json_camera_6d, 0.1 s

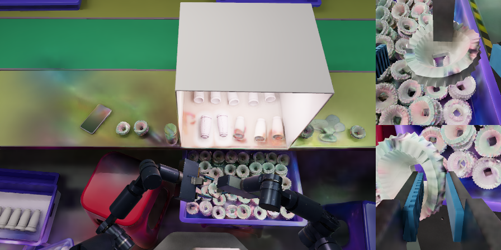R 144 285 1179, -47 32 82, 86 38 35, 17. L 95 270 1172, 81 36 46, -14 88 -45, 75. Camera 1158, -1 -46 -89
{"right": {"position": [0.144, 0.285, 1.179], "rotation": [0.196, -0.868, 0.456, 0.859, 0.376, 0.348], "gripper": 0.017}, "left": {"position": [0.095, 0.270, 1.172], "rotation": [0.567, -0.301, -0.767, -0.138, 0.883, -0.448], "gripper": 0.075}}

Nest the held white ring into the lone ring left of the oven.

{"right": {"position": [0.144, 0.285, 1.179], "rotation": [0.195, -0.869, 0.455, 0.859, 0.376, 0.348], "gripper": 0.000}, "left": {"position": [0.106, 0.275, 1.178], "rotation": [0.566, -0.298, -0.768, -0.139, 0.884, -0.446], "gripper": 0.075}}
